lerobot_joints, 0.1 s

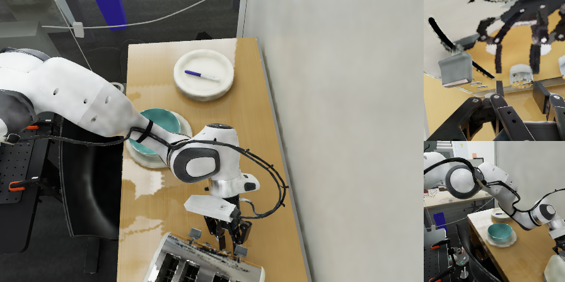R joints -3 75 -19 -55 -40 131 -34, 754 -332 56, 4 -75 -66, -78 39 -49, 42. Camera 692 -448 930, 4 46 -89, 100 -7 1
{"j1.pos": -3.3, "j2.pos": 75.4, "j3.pos": -19.3, "j4.pos": -54.9, "j5.pos": -39.9, "j6.pos": 131.4, "j7.pos": -33.8, "grip.pos": 48}

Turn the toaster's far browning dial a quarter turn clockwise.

{"j1.pos": -3.3, "j2.pos": 75.4, "j3.pos": -19.4, "j4.pos": -55.0, "j5.pos": -39.9, "j6.pos": 131.6, "j7.pos": -33.8, "grip.pos": 3}
